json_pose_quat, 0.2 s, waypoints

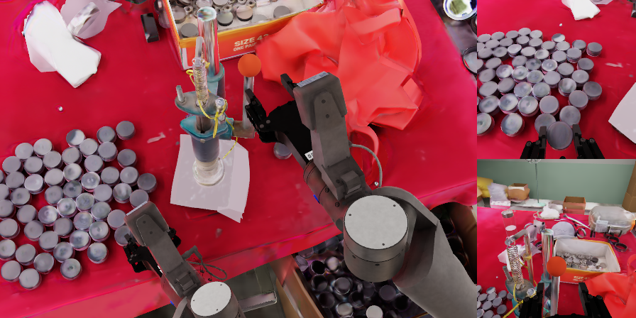R 475 78 347, 83 49 -25, 51 -86 0, 45. L 358 277 51, 63 56 -54, 67 -75 0, 34. Camera 40 87 1072, 42 3 -91, 8 -100 0
{"right": {"position": [0.475, 0.078, 0.347], "rotation": [0.161, -0.762, -0.210, -0.591], "gripper": 0.045}, "left": {"position": [0.358, 0.277, 0.051], "rotation": [0.172, -0.821, -0.312, -0.446], "gripper": 0.034}}

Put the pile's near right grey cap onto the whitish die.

{"right": {"gripper": 0.046}, "left": {"position": [0.357, 0.276, 0.065], "rotation": [0.170, -0.821, -0.313, -0.445], "gripper": 0.000}}
